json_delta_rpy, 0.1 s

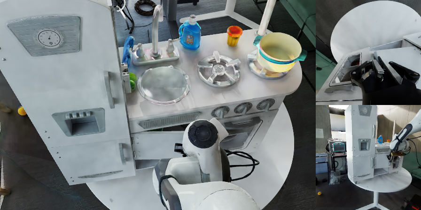R 537 -316 266, 28 -20 -94, 57 82 0, 15. Camera 151 -1 1200, 54 -25 -81, -44 -90 -1

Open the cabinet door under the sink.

{"arm": {"position": {"x": -6.7, "y": 5.6, "z": 0.0}, "rotation": {"roll": -0.2, "pitch": -0.1, "yaw": -1.2}, "grip": 0.00}}
